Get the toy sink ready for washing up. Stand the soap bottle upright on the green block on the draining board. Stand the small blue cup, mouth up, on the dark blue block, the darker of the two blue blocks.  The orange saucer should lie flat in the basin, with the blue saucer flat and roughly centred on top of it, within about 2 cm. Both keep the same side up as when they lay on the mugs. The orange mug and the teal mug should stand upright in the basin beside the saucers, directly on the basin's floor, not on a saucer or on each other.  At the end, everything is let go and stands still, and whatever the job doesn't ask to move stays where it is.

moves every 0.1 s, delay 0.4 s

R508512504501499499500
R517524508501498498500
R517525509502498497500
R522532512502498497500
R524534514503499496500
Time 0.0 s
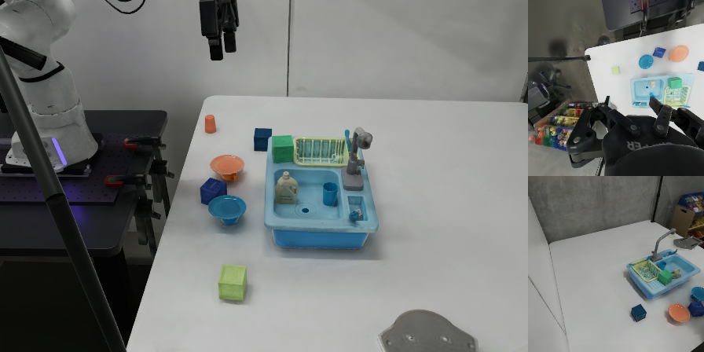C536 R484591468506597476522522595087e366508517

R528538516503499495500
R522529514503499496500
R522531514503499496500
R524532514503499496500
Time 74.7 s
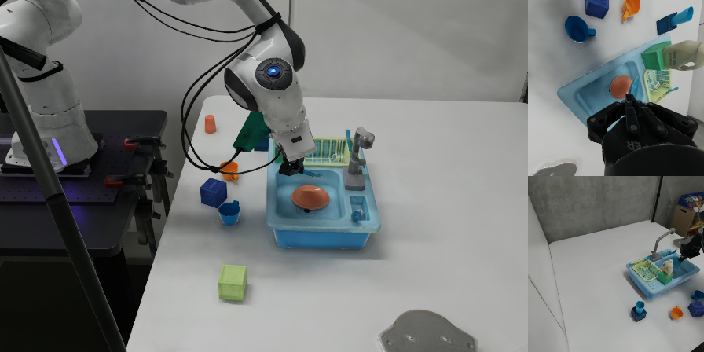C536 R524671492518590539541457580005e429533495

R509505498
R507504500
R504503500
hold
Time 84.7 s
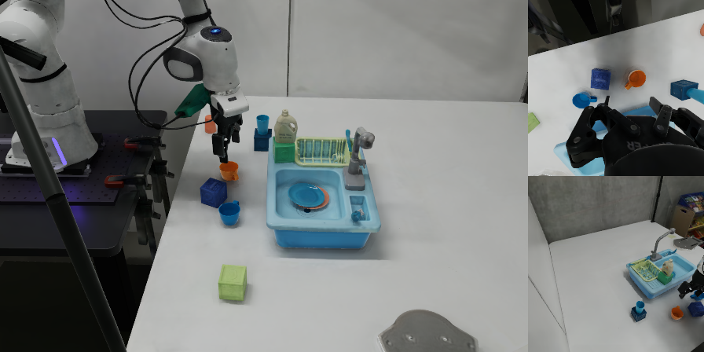C536 R479683527503600509531491595087e420522522

R505520511497500501500
R508518511497500500500
R510516510
R510515510498499500500
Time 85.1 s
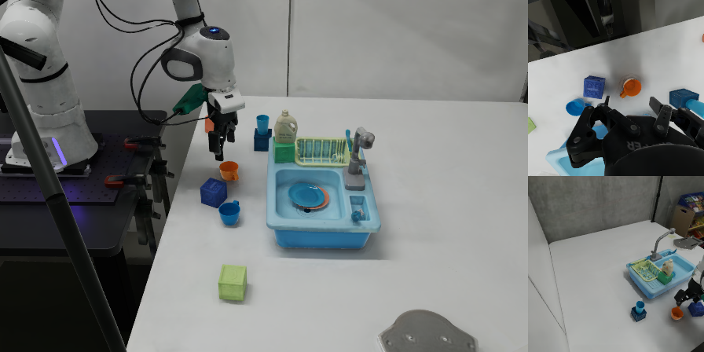C536 R475687533501600504530496595087e422524529

R510515510
R510515510498499500500
R511514508
R511512507
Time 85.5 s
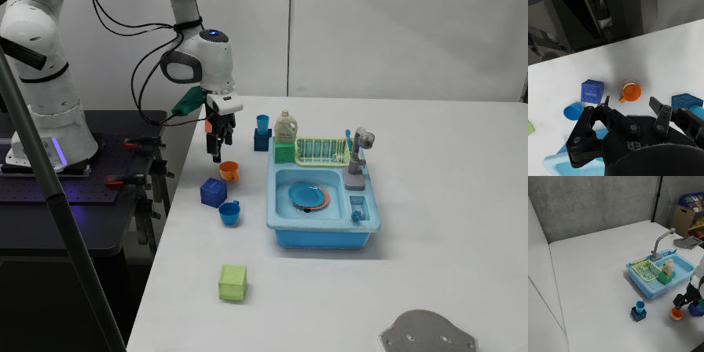C536 R473690535500600502530498595087e423526532

R512511506
R512509505
R512508504
R512508504
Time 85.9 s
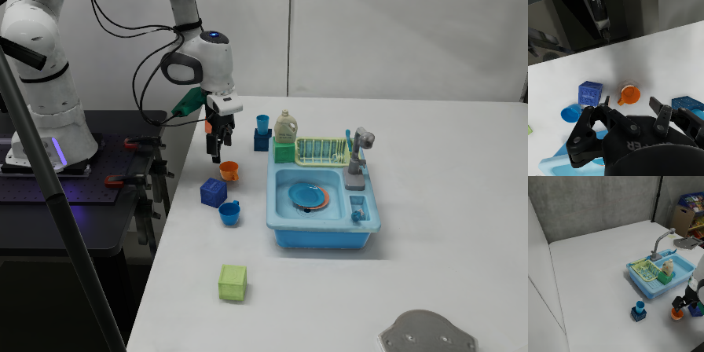C536 R472691537499600502529499596087e424527533

R510508504
R507507503
R504505502
R501502501
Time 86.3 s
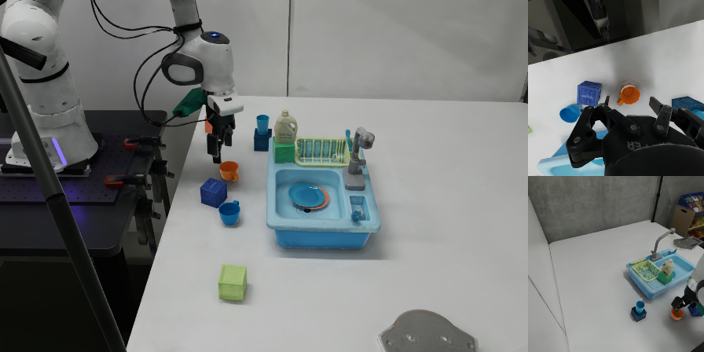C536 R473692537500600501529499596087e425528534

hold
R499497499
R499497499
R499497500
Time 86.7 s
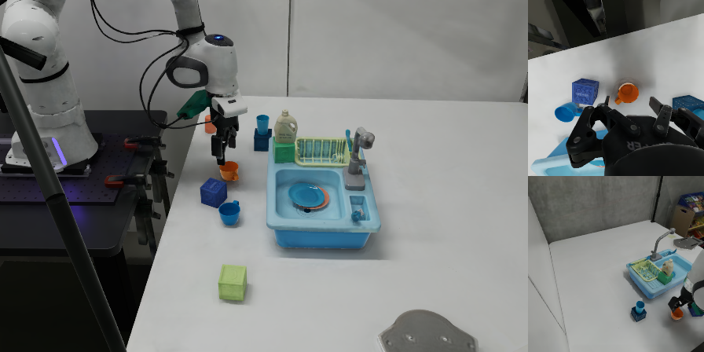C536 R475694538500600500529500596087e427530535

R499497500
R499497500
R499497500
R499497500
R499497500
R499497500
R498497500
R497498500
R497499500
R496500499
R497500500
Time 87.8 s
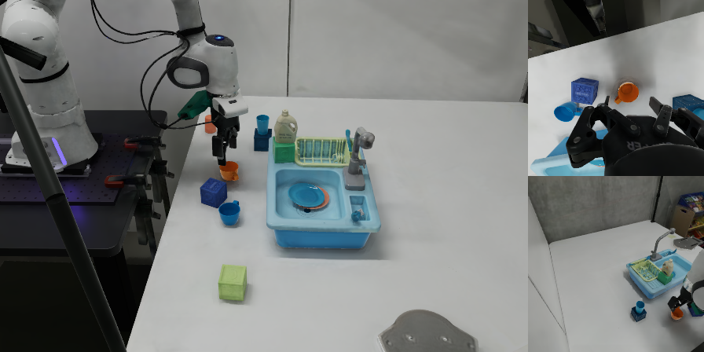C536 R476694538500600500529500596087e427530535

hold
hold
hold
hold
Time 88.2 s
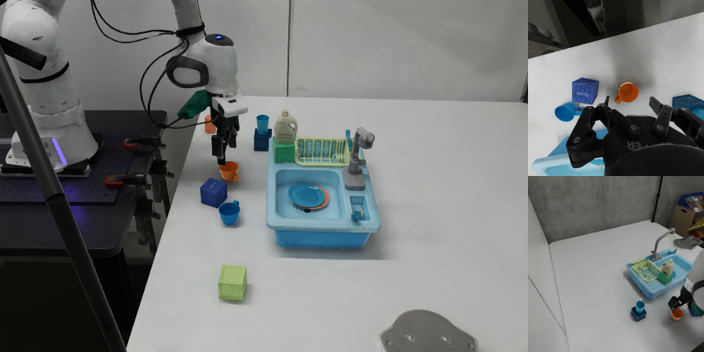C536 R476694538500600500529500596087e427530535

R500507502
R500514503
R500520503
R501524502
R503525500
R505522500
R508521500
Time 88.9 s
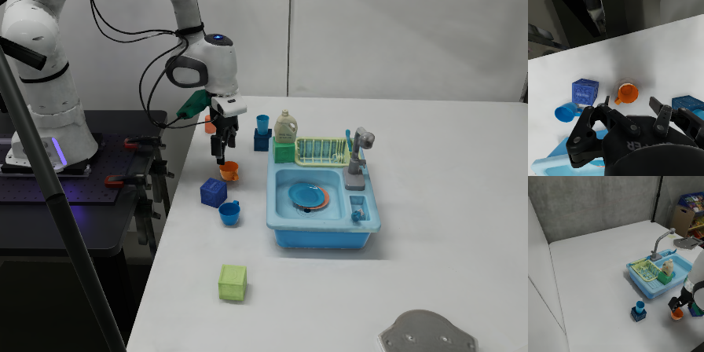C536 R475694539500600501529499596087e427530535

R509520501
R509520501
R509521501
R508521501
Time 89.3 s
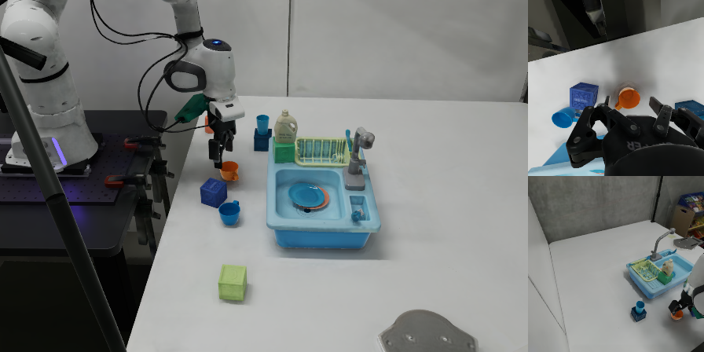C536 R473698539499600500528500596087e429532535

R508519501
R508516500
R508514500
R508512500
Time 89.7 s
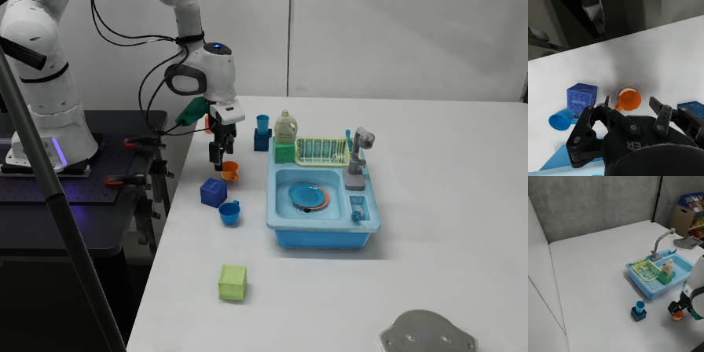C536 R473700539499600500529500596087e431534535

R508511501
R508511501
R506511501
R504509500
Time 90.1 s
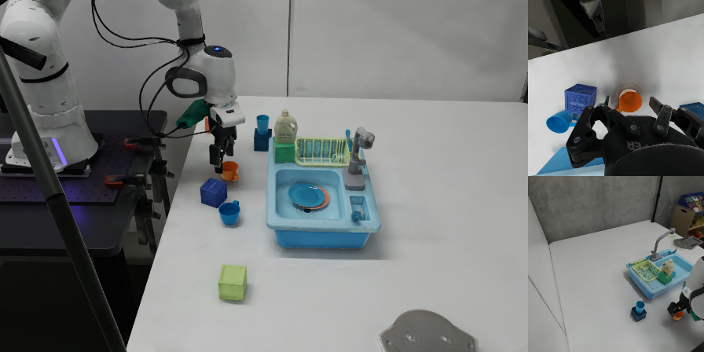C536 R473702539499600500529500596087e433536535

R502505499
hold
hold
R500497501
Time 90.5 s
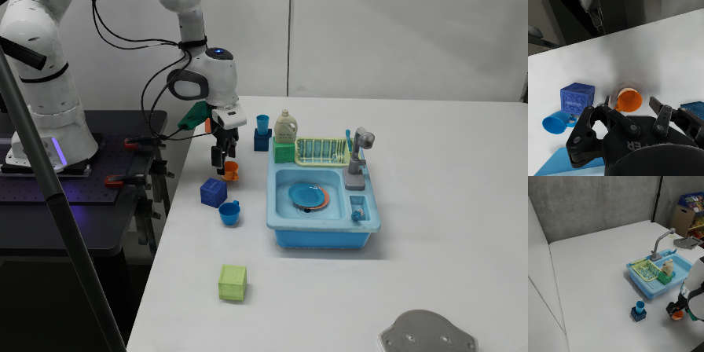C536 R475704539500600501529500596087e434537535

R499497501
R499497500
R499497500
R499497500
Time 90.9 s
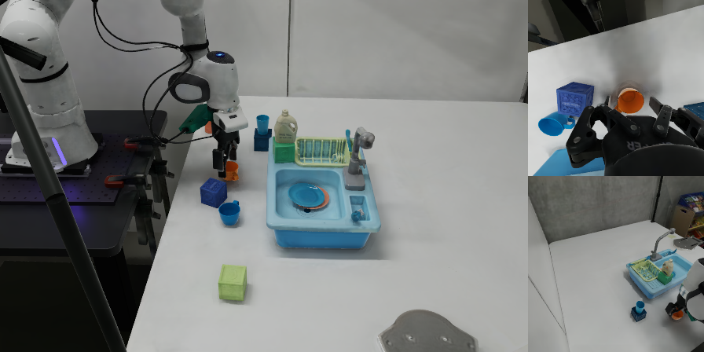C536 R476705539500600500529500596087e436539535

R499497500
R499497500
R499497500
R499497500
R498497500
R498498500
R497499500
R496499500
R497500500
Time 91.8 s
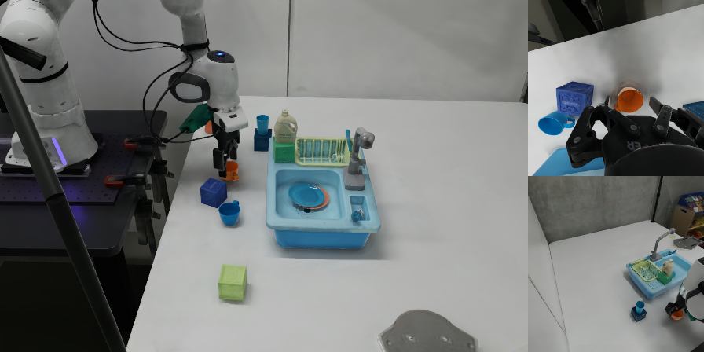C536 R476705539500600501529499596087e436539535

R498500500
hold
hold
hold
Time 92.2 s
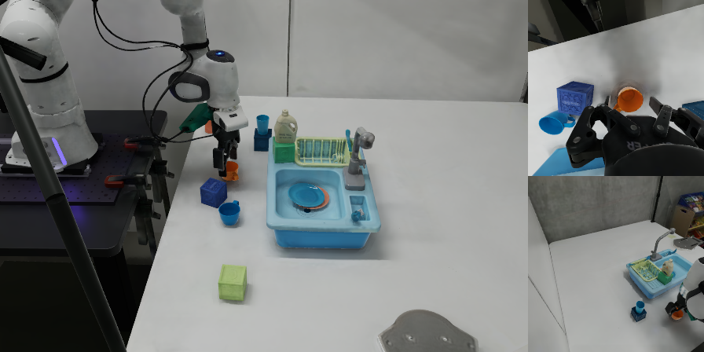C536 R476705539500600501529499596087e435538535

R500500501500500501460
R500500500500500501460
R500500500500501501460
R500500500500501501460
R500500499500501500460
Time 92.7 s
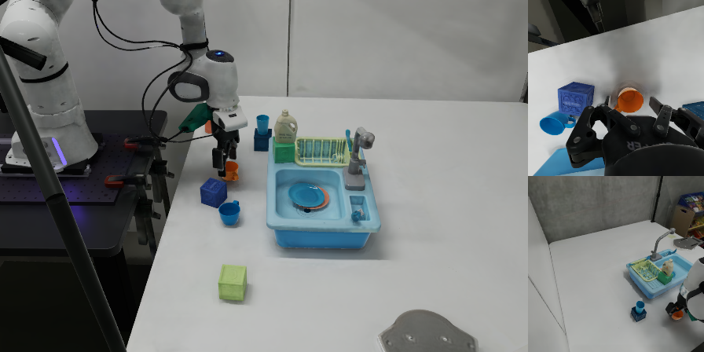C536 R475705539500600501529499596085e435538535

R501500499500501500460
R500500499499500500460
R500501499499500500460
hold
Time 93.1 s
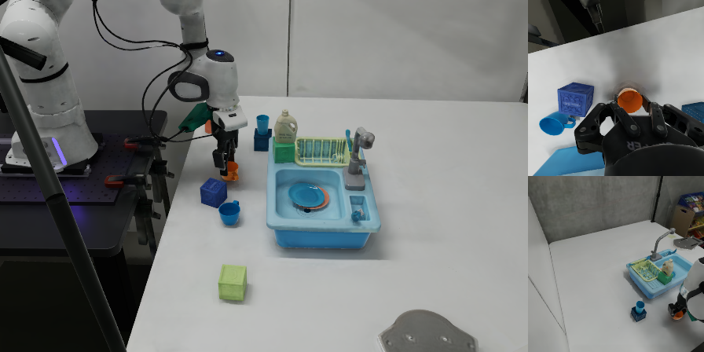C536 R475704539500600501529499596056e435538535

hold
hold
hold
R501492500
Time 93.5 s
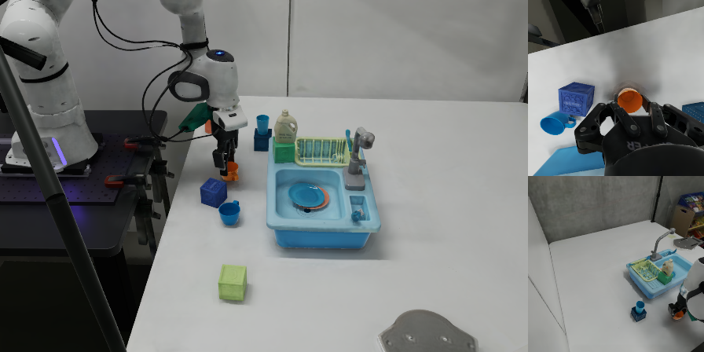C536 R475704539500600500529500596055e435538535

R501483500
R506469488
R510457477
R515449461
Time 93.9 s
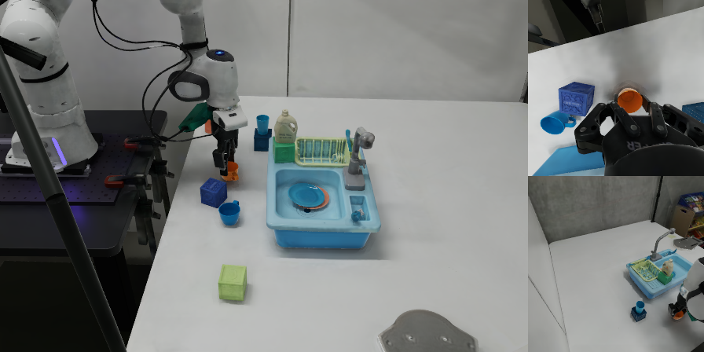C536 R475704539500600500529500596055e434538536

R518445450
R520445444
R521447442
R524450443501497500490
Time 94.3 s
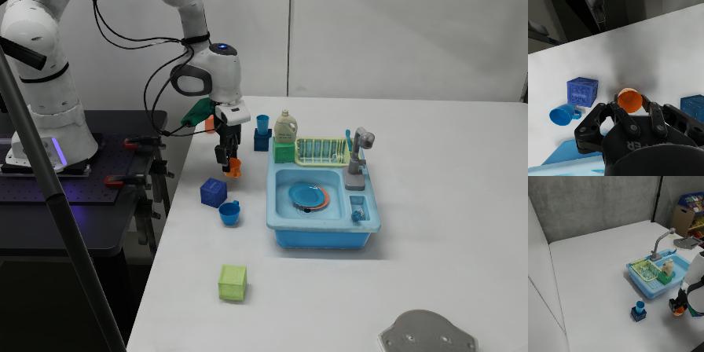C536 R477700537500600499530501595055e432535536

R528453443501497500490
R533462450500497500490
R536471456500496500490
R537479461499496500490
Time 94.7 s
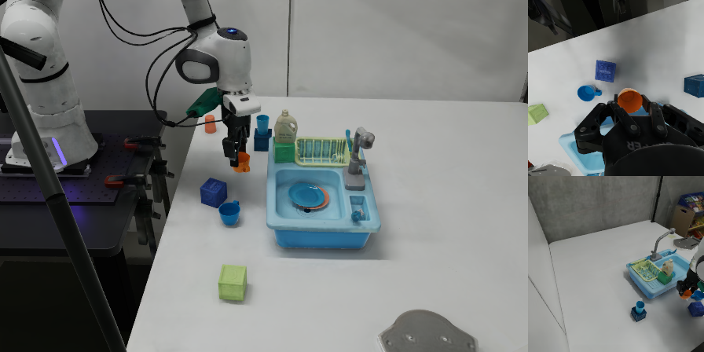C536 R485683520500600500532500595055e422524528

R528489472499496500490
R531496472499496500490
R536501471498496501490
R543504467498496501490
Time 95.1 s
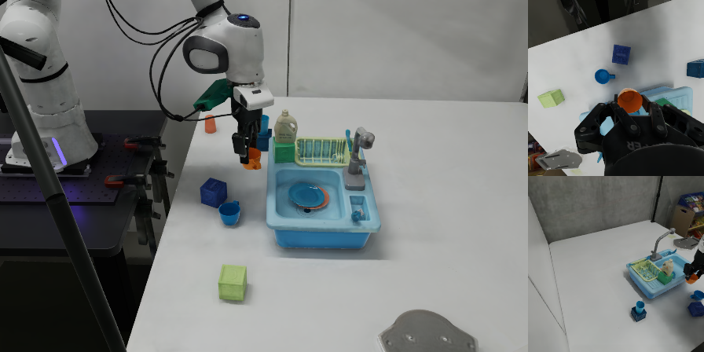C536 R493671506500600501533499594055e417520521

R537507471498496501490
R540511471498496501490
R543513472498496501490
R549514472498497501490
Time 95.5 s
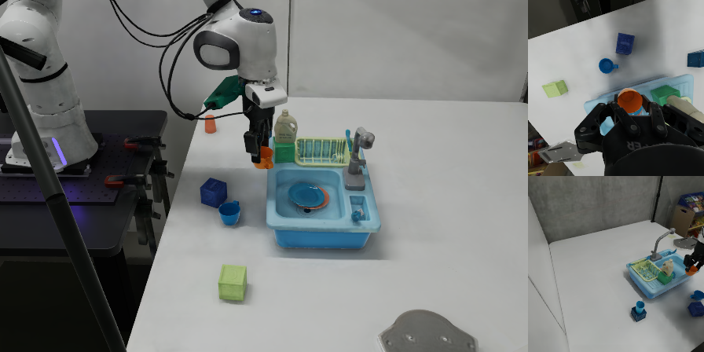C536 R501666500501600502533498594055e418520519

R542514477498497501490
R544515477499497501490
R546517478499496501490
R548517477499497501490
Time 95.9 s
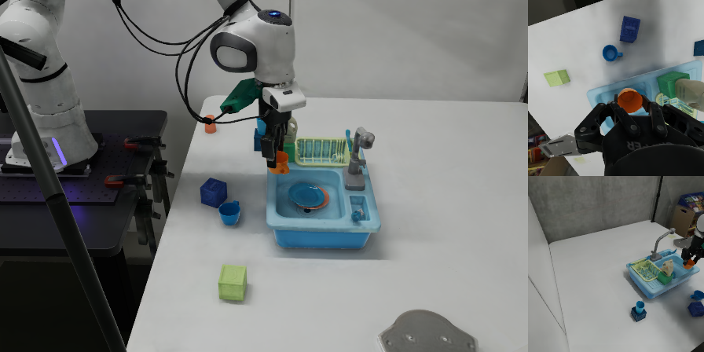C536 R510665493501600501532498595055e423524517

R542516479499497501490
R538521481500497501490
R532523484500497501490
R529525486500497501490
